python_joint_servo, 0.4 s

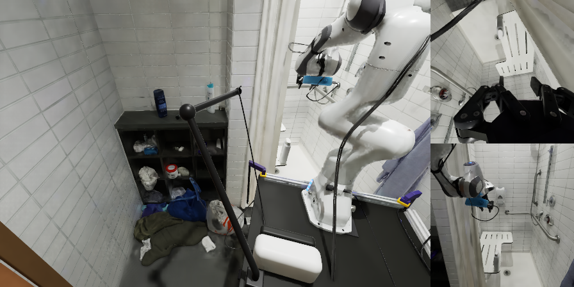R joints -37 -2 47 -138 4 169 2, 605 104 717, 52 9 -85, -8 100 6, 58. Camera -629 279 1121, 78 24 -58, 29 -96 0
arm.servo_j([-0.649, -0.033, 0.826, -2.412, 0.073, 2.951, 0.039])
arm.gripper.move(0.058)

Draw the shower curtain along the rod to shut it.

arm.servo_j([-0.350, -0.172, 0.599, -2.419, 0.747, 2.895, -0.714])
arm.gripper.move(0.049)
